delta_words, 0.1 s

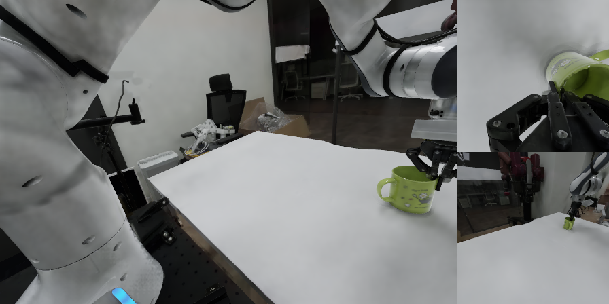R 463 320 385, 0 100 0, -69 0 73, 6. Camera 399, -6 38 92, 99 15 0

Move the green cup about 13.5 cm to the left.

R left 2 up 39 near 1 tipaway 0 close 6
